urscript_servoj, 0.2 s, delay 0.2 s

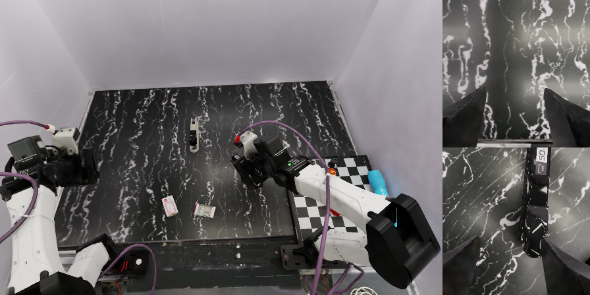R joints 34 71 39 -17 -5 -5, 251 -126 92, 50 43 -75, 65 -76 0, 63. L joints 26 53 50 -48 16 19, 224 373 177, 66 1 -75, 2 -100 1, 62. Camera -129 -37 835, 55 0 -84, -3 -100 -2
servoj([0.5874, 1.2388, 0.6831, -0.3007, -0.0917, -0.0850]) # right
rq_move(83) # right
servoj([0.4620, 0.9315, 0.8737, -0.8445, 0.2851, 0.3287]) # left
rq_move(84) # left

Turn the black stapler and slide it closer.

servoj([0.5064, 1.2323, 0.6772, -0.3135, -0.1180, -0.1084]) # right
rq_move(82) # right
